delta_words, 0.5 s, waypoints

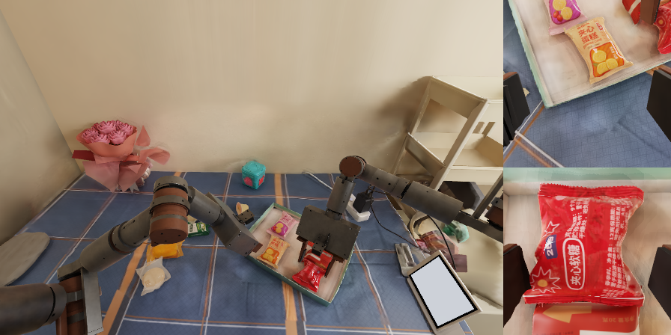R 178 595 385, -28 87 -40, -82 0 57, 69. L -6 506 406, 46 83 31, 56 -1 -83, 72. Base. Camera 639, 1 58 82, 100 -1 0

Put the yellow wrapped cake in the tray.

R left 1 up 19 near 1 tipaway 0 open 1 L right 0 tipaway 0 close 1 B500500500
